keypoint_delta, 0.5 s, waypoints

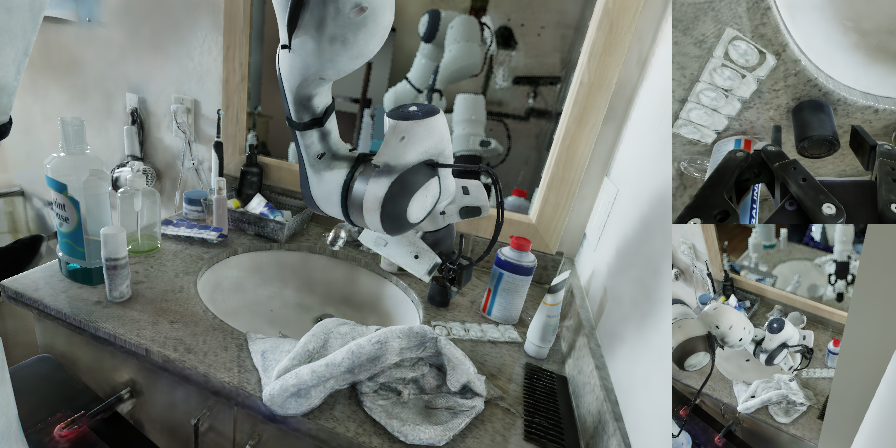R 226 355 650, 35 89 30, -63 -1 78, 62. Camera 400, 4 37 93, 99 -11 0

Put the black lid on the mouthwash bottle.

R507518510499498502505500496
